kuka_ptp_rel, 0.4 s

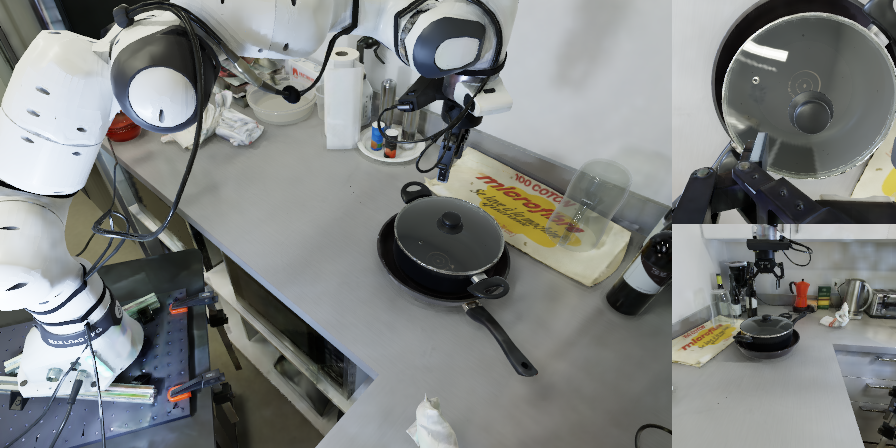R joints 6 36 -4 -68 2 105 48, 736 44 282, 0 0 -100, 71 70 0, 88. Camera 322 -529 779, 21 69 -70, 96 -29 0

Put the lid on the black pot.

PTP_REL {A1 0.00, A2 0.06, A3 0.06, A4 -0.01, A5 -0.03, A6 0.05, A7 0.04}
GRIP(88.4)
